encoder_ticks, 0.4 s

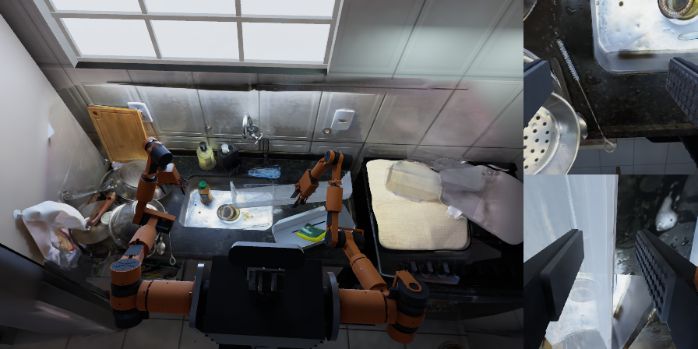R joints 149 -103 -76 -56 2 119 87, 516 -113 191, -11 34 -93, -99 -15 6, 37. L joints -134 -80 109 -112 -40 146 -41, 464 394 328, 1 -2 -100, -2 -100 2, 72. Camera -169 -3 1473, 54 3 -84, 5 -100 0
3746,877,1186,1416,2067,3399,3038,37,518,1140,3291,776,1593,3705,1582,72

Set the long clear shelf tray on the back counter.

3747,878,1185,1420,2069,3399,3034,0,519,1136,3294,773,1595,3706,1578,72
